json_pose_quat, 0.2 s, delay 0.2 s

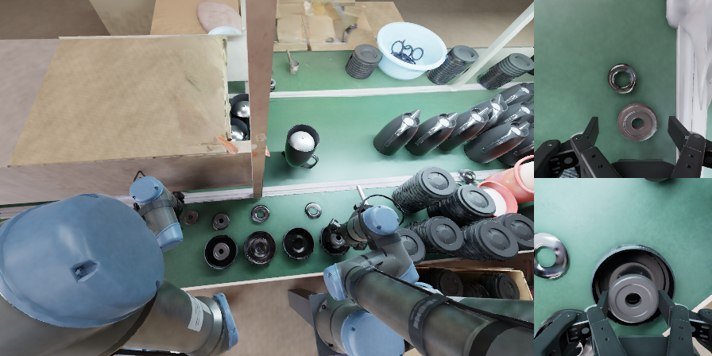R 253 -330 60, 0 1 -100, -71 -71 -1, 62. L 391 263 46, 0 0 -100, 100 -9 0, 83. Camera 162 -2 896, 40 -9 -91, -10 -99 5
{"right": {"position": [0.253, -0.330, 0.060], "rotation": [0.003, -0.924, 0.383, 0.001], "gripper": 0.062}, "left": {"position": [0.391, 0.263, 0.046], "rotation": [0.002, -0.739, -0.674, -0.001], "gripper": 0.083}}

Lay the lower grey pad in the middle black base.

{"right": {"gripper": 0.021}, "left": {"position": [0.394, 0.238, 0.044], "rotation": [0.002, -0.707, -0.707, -0.001], "gripper": 0.084}}
